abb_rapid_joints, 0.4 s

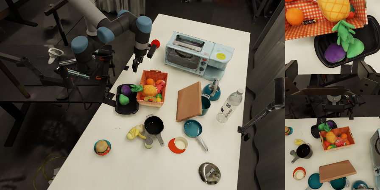R joints -200 -92 111 -103 -95 -21, 444 -47 272, -12 -6 -99, 2 -100 6, 85. Camera 773 -769 1056, -23 55 -80, 92 38 0
MoveAbsJ [-200.4,-92.4,110.7,-103.3,-95.4,-21.4], vmax, fine, tool0;
g_MoveTo 84.9;

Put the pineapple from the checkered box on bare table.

MoveAbsJ [-198.8,-82.9,108.2,-108.6,-97.5,-37.1], vmax, fine, tool0;
